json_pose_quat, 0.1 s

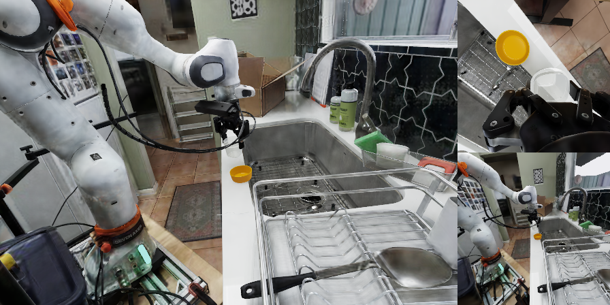R 413 -92 332, 0 1 -100, -3 100 1, 73. Camera -129 -634 676, 62 65 -44, 67 -73 -13
{"arm": {"position": [0.413, -0.092, 0.332], "rotation": [0.001, 0.014, -1.000, -0.005], "gripper": 0.073}}

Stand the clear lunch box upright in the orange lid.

{"arm": {"position": [0.386, -0.121, 0.336], "rotation": [0.004, 0.026, -1.000, -0.016], "gripper": 0.040}}
